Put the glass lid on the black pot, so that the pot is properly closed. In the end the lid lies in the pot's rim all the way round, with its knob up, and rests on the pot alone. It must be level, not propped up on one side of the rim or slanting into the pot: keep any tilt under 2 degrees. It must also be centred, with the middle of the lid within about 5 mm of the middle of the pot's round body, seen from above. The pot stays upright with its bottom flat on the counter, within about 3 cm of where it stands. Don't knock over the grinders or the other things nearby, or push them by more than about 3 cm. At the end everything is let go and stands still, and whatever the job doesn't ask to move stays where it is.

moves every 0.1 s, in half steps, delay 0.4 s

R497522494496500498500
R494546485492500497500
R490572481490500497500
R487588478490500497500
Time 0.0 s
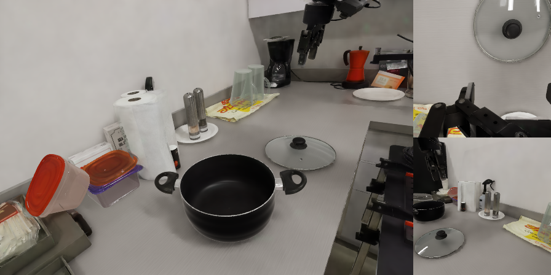C527 R574533431494599516434508425084e647435329

R482594480490500499500
R484598482490502499500
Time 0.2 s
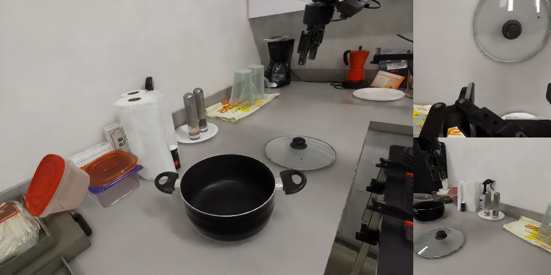C527 R574534430494599515434508425084e647435329

R484598484490502499500
R486598486492502499500
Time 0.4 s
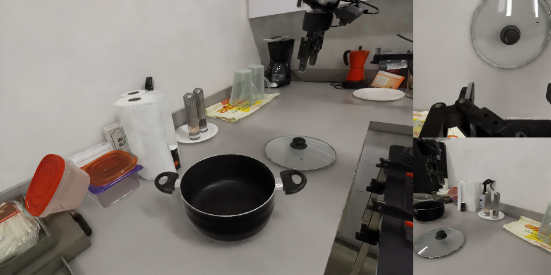C527 R574539429496599513435507425084e645434331

R487570492494502499500
R489570495494502499500
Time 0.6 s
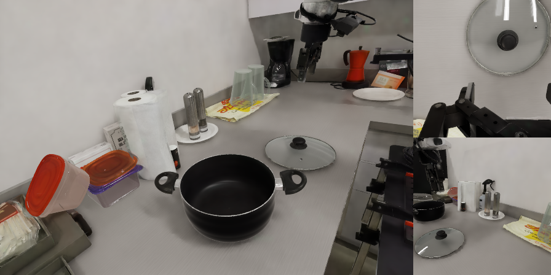C527 R574546427497599510435506424084e643434334

R489574495494502501500
R489582495492502501500
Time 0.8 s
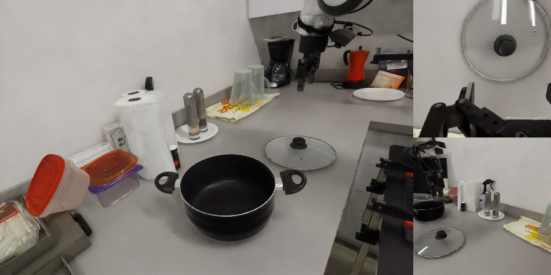C527 R573554426498600508435505424084e639435337

R491570495494502501500
R492564499494500499500
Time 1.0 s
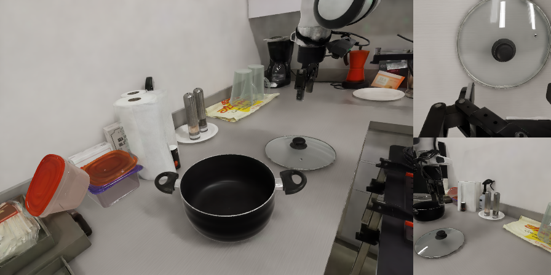C527 R573560425499600506435504424084e636435340

R494556501
R494550503494498501500
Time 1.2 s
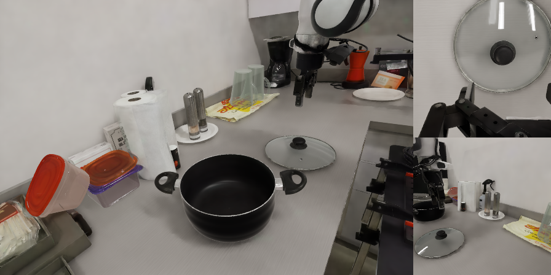C527 R572565424499600505435503424084e633436343

R494544503
R491536505
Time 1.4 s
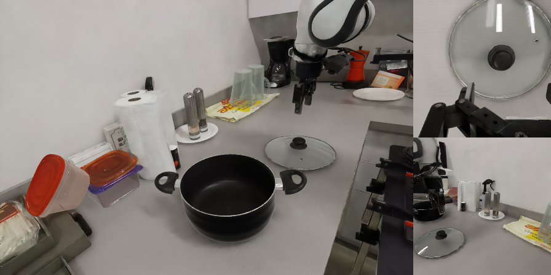C527 R572571423500600503434502425084e630437346

R491522509
R491518509
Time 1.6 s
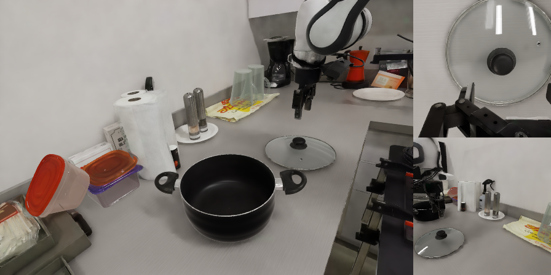C527 R572576423501600502434502425084e627438349

R491516509
R491516509
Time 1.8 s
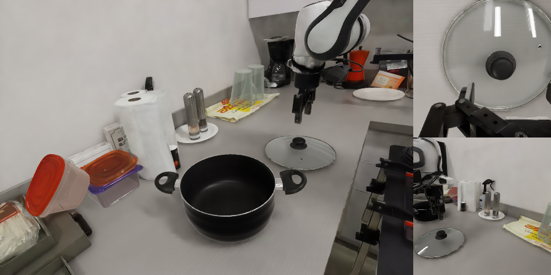C527 R572579422501600500434501425084e625438351

R491518509
R491520507
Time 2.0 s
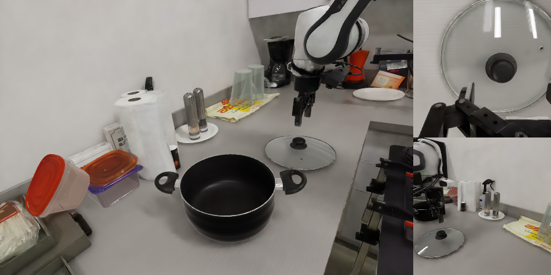C527 R572581422501600500434501424084e624439352

R491516507
R491510507
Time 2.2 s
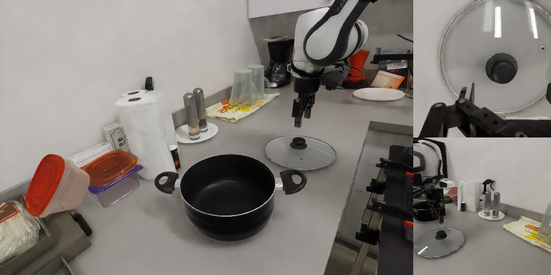C527 R572582422501600500434501424084e623439353

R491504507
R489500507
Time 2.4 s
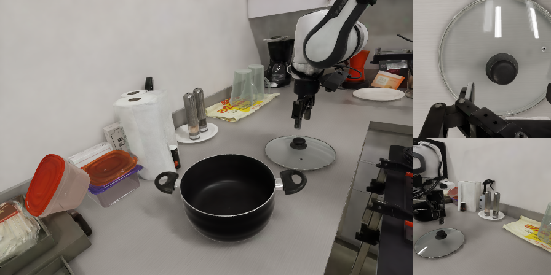C527 R572583422501600500434501424084e623440353

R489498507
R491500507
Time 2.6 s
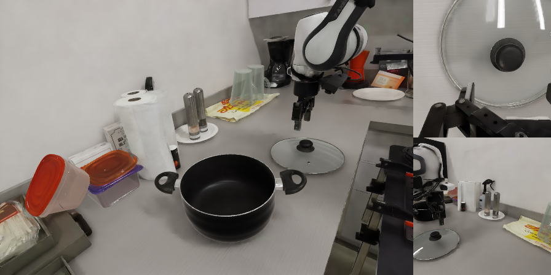C527 R572585422501600500434501424084e622440354

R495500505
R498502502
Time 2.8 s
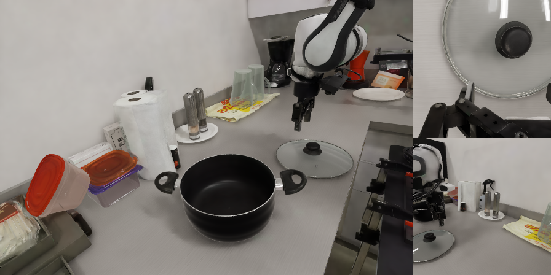C527 R572585423501600500435501424084e622440354

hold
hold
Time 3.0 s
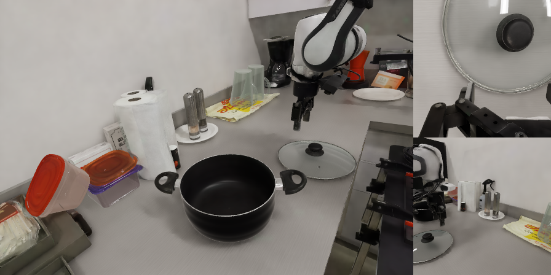C527 R572585423500600500435500424084e622440354

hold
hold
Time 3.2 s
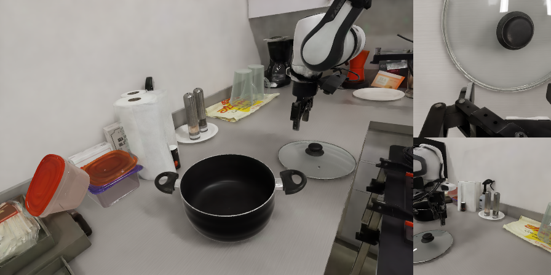C527 R571585423500600500435500424084e621440355

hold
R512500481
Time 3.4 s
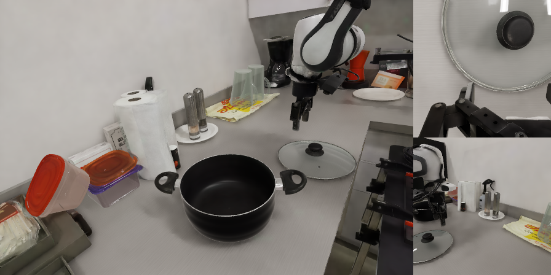C527 R571585423500600500435500424084e621441355

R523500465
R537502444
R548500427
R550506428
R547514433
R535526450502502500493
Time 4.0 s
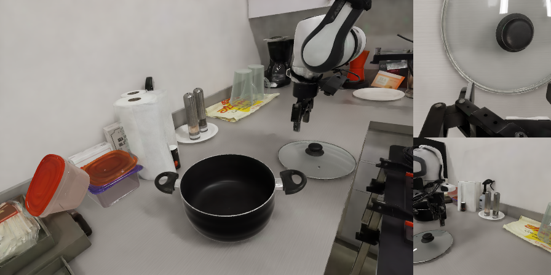C527 R573587421500600499435500424084e622440354

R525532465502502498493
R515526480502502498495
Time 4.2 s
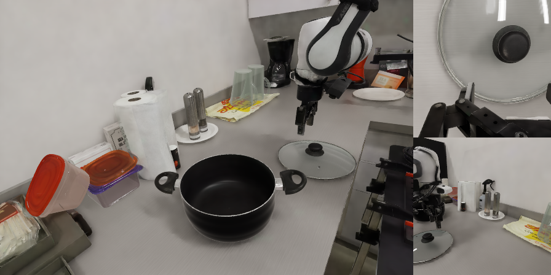C527 R575588417500600499435499424084e623440353

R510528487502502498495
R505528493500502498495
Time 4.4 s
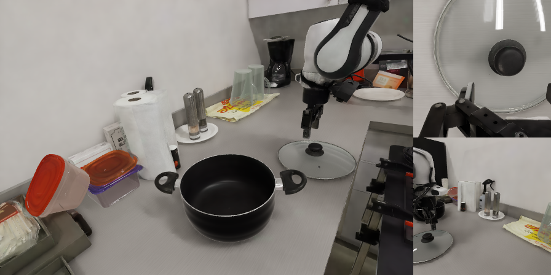C527 R577590414500600499435499424083e623439352

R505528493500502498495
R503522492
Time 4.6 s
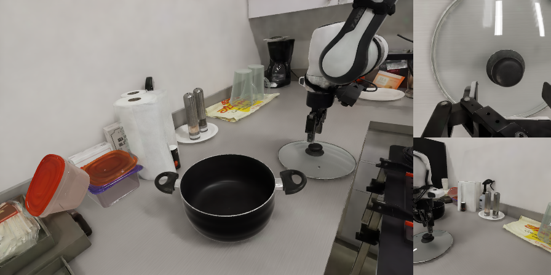C527 R579592411500600499435499424077e623440353

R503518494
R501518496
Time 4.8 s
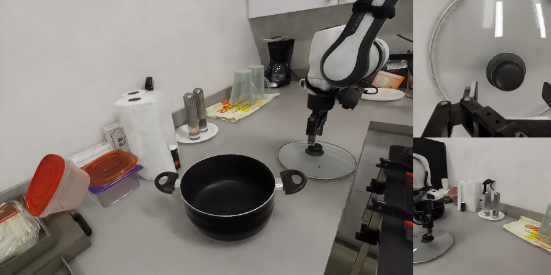C527 R579593411500600500435500424074e622440354

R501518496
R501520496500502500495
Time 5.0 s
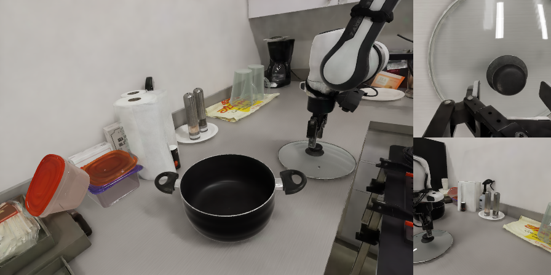C527 R580595411500600500435500424071e621441355

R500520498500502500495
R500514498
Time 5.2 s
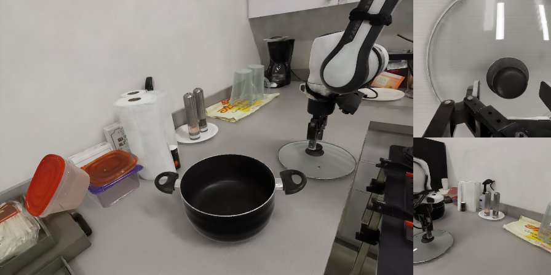C527 R580597411501600500436500424071e620441356

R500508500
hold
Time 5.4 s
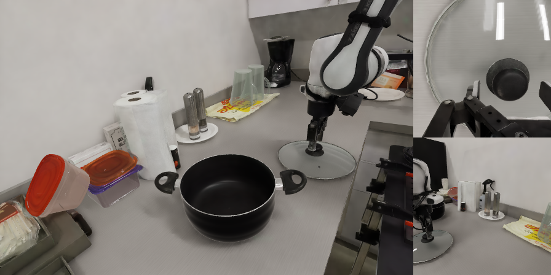C527 R580598410501600500435500424070e619442357

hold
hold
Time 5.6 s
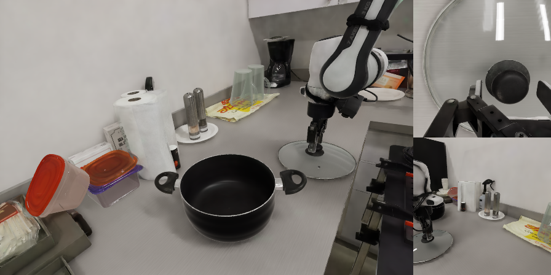C527 R580599410501600500435500424066e618442357

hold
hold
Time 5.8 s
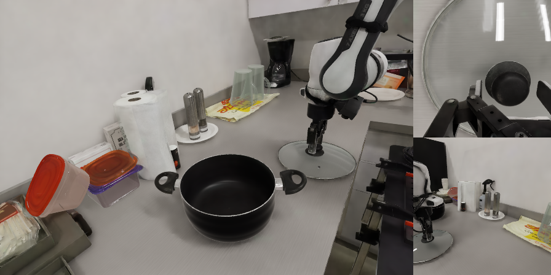C527 R580600410501600500435500424066e617443358

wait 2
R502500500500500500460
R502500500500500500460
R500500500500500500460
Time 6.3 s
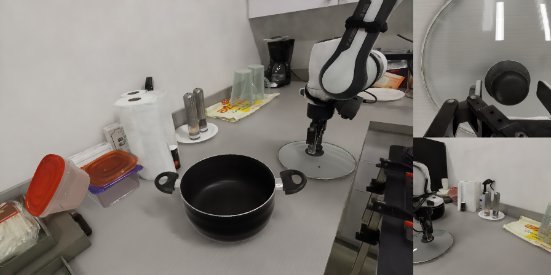C527 R580600410501600500435500424066e617443358

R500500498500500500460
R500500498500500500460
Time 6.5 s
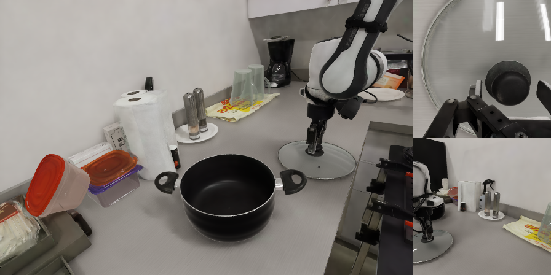C527 R580600410501600500435500424064e617443358

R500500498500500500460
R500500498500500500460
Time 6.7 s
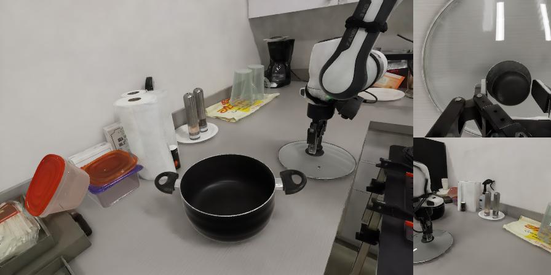C527 R580600410501600500435500424051e617443358

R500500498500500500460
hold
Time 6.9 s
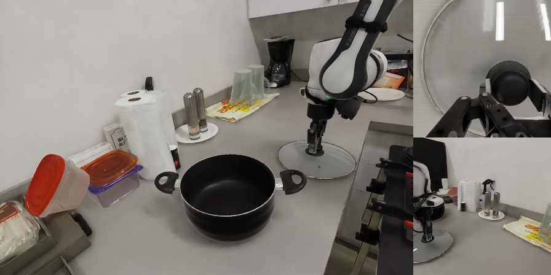C527 R580600410501600500435500424045e618443358

hold
hold
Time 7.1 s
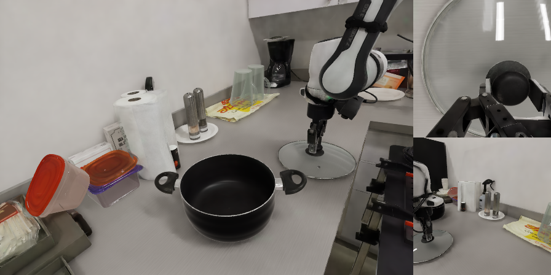C527 R580600410501600500435500424045e618443358

hold
R500476498
R498452498
R491410493
R483368488
R464336479
R472360482
R463358473
R449372457
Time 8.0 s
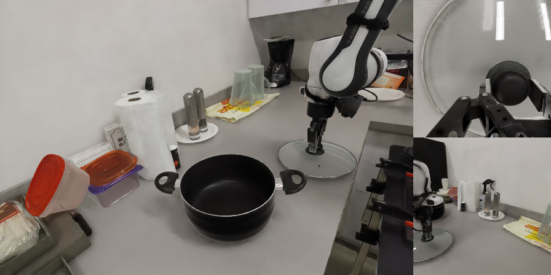C527 R579596410501600499435500424045e621441354

R428376444
R417394441
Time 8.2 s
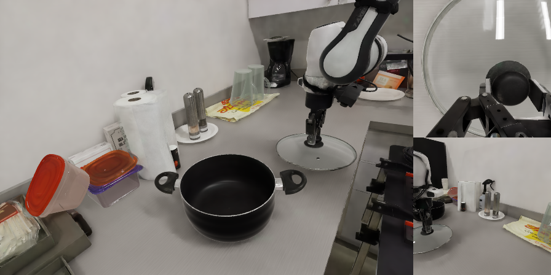C527 R577588409501600499435500424045e625438350

R416412445
R422430450
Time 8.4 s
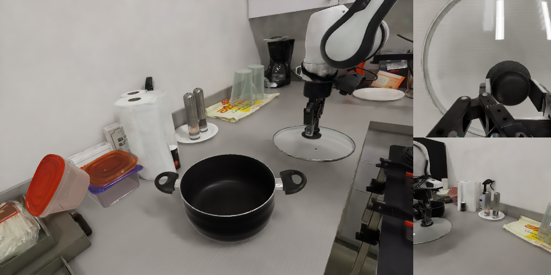C527 R573578407500600499435499424045e631436343

R448448469
R446458469
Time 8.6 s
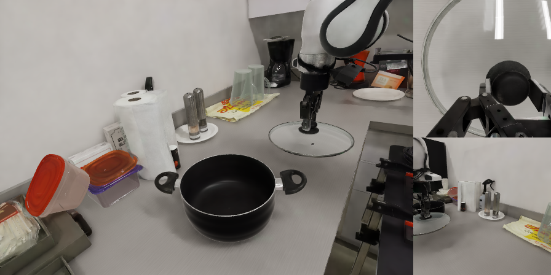C527 R566572402500600499435499424045e634435339

R438462466
R425464458
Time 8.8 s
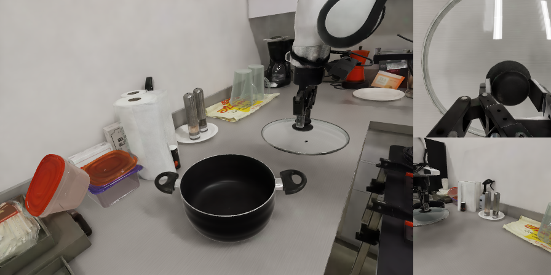C527 R560568397500600500436500423045e635435337

R436468466
R430474465
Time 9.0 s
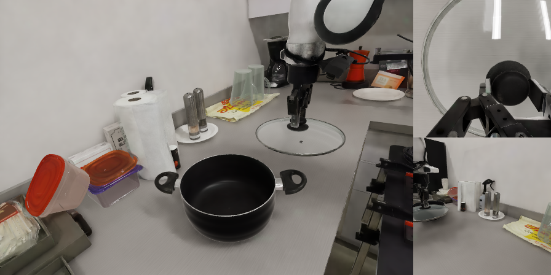C527 R556566395500600500436500423045e635435336

R426478464
R417480457
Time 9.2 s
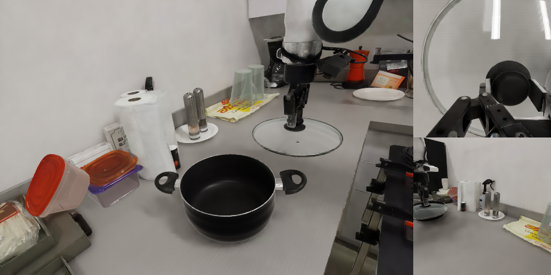C527 R553565393500600501436500423045e634435336

R432480467
R428480465
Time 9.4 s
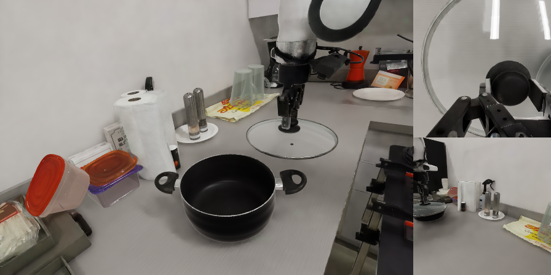C527 R548564389500600501436500423045e633435336

R426480464
R415478457
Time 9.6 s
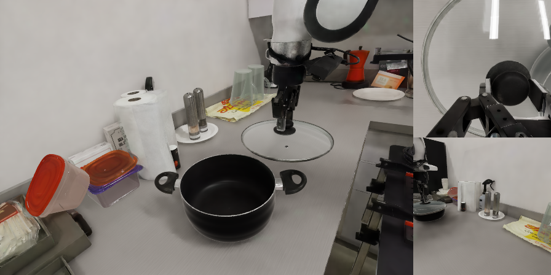C527 R542564386500600501436500423045e630435337

R432478467
R428480465
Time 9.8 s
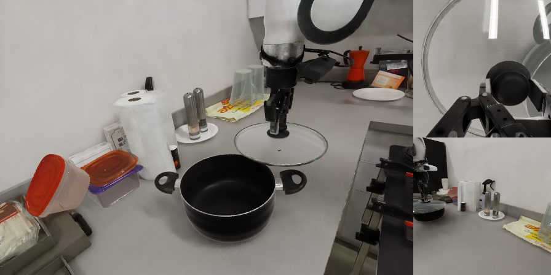C527 R538564383500600501436500423045e627436337

R426482464
R417482459
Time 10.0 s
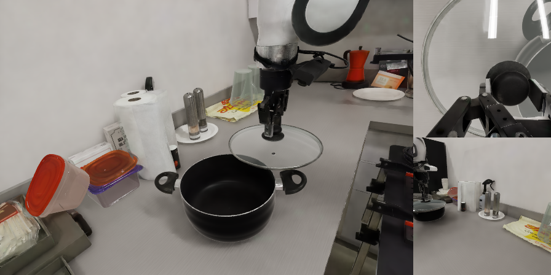C527 R533564380499600500436500423045e625436338

R433480469
R429484469
